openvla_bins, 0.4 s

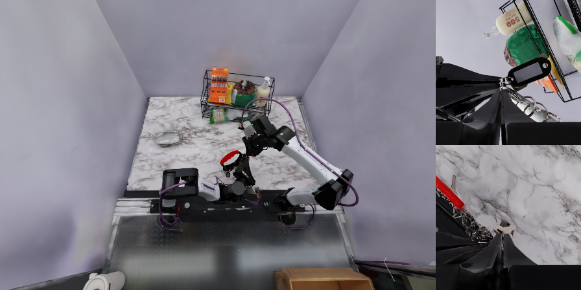R 147 39 846, -46 19 87, 70 -52 49, 3. L 144 82 846, 57 -68 46, -47 20 86, 1. Camera 956, 1 -49 -87

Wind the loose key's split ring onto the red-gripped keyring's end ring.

129 128 128 130 128 129 0 128 128 128 128 128 128 0
